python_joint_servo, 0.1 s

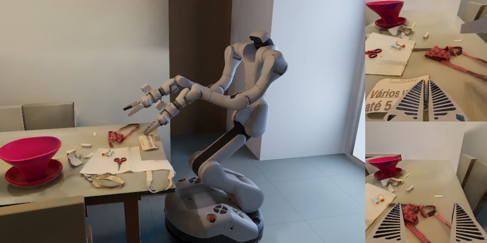R joints -67 1 1 -102 1 -54 -1, 521 -230 147, 91 0 -42, -2 -100 -3, 119. L joints 62 -17 24 -82 -15 55 32, 448 -71 54, 77 -10 -63, -13 -99 0, 8. Base. Camera 957 1756 813, -36 -87 -34, -93 38 0
right.servo_j([-1.173, 0.018, 0.015, -1.776, 0.012, -0.935, -0.015])
right.gripper.move(0.119)
left.servo_j([1.082, -0.295, 0.415, -1.432, -0.265, 0.964, 0.565])
left.gripper.move(0.008)
base.move(0.000, 0.000, 0.000)

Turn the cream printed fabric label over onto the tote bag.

left.servo_j([1.051, -0.264, 0.424, -1.511, -0.399, 1.047, 0.654])
left.gripper.move(0.000)
